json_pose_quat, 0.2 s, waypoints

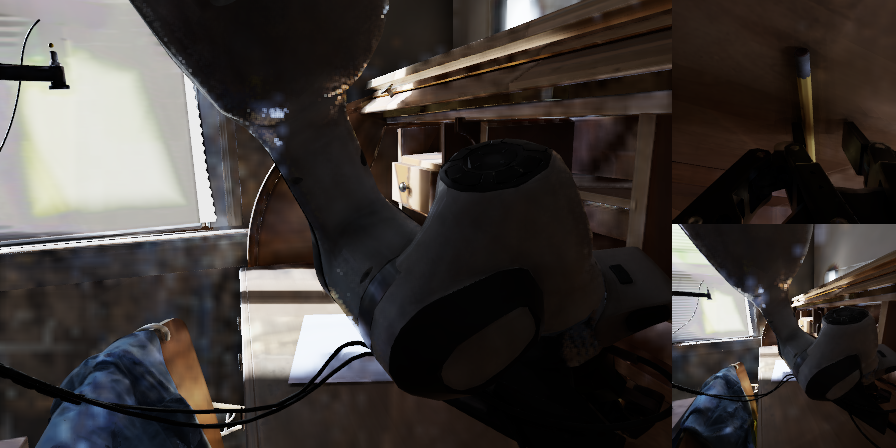R 741 80 14, 51 25 -82, -45 89 0, 30. Camera 408 -276 322, 20 96 -21, 98 -22 -5
{"arm": {"position": [0.741, 0.080, 0.014], "rotation": [0.290, -0.220, 0.929, 0.068], "gripper": 0.030}}

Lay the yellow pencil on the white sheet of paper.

{"arm": {"position": [0.731, 0.080, 0.014], "rotation": [0.282, -0.223, 0.931, 0.069]}}
